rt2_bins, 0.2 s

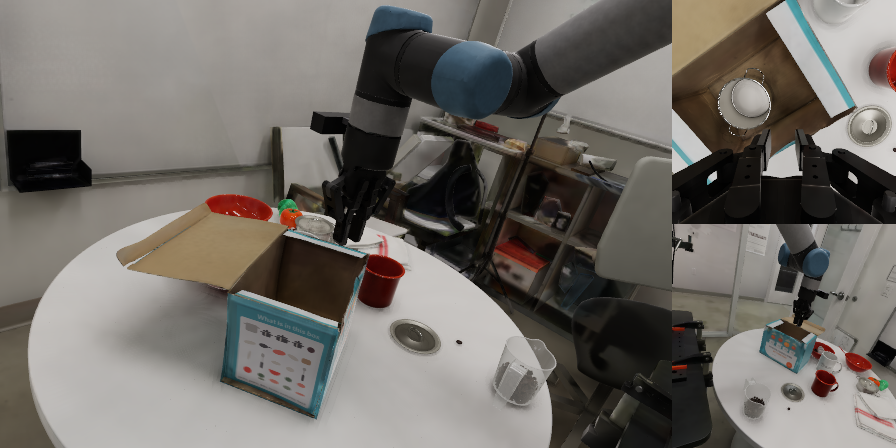R 605 26 231, -1 0 -100, -4 -100 0, 24. Camera 237 520 506, 57 -71 -40, -70 -68 22

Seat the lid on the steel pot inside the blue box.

0 125 121 133 128 129 125 184
